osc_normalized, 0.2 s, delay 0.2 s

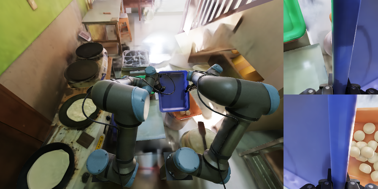R 571 -416 202, 7 45 -89, 34 -85 -41, 17. L 553 -167 211, 13 -34 -93, -21 -93 31, 18. Camera -122 0 1053, 62 -1 -79, -2 -100 -1

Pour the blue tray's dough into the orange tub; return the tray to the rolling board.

[-0.043, 0.052, -0.023, -0.008, 0.060, -0.007, 1.00, -0.036, 0.053, -0.026, -0.002, 0.064, -0.014, 1.00]
